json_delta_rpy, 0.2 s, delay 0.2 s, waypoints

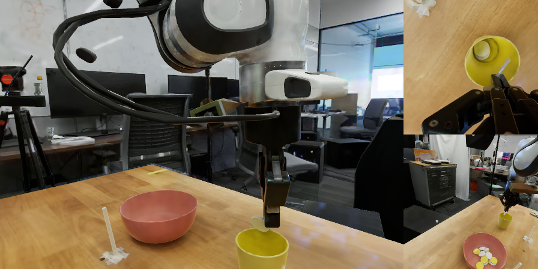R 571 -147 121, 2 -1 -100, 75 66 1, 5. Camera 270 -352 296, 63 76 -14, 77 -64 -2

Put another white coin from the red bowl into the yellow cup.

{"arm": {"position": {"x": -2.0, "y": 0.1, "z": 1.6}, "rotation": {"roll": 0.5, "pitch": 1.1, "yaw": 0.2}, "grip": 0.00}}
